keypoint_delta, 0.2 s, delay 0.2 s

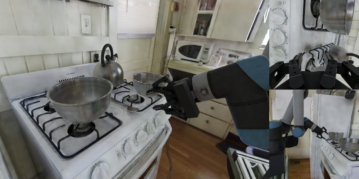R 82 225 414, -66 55 51, -49 -83 27, 50. Camera 340, 3 41 91, 100 -6 0

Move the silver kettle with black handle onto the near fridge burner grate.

R493477519499502495498503496
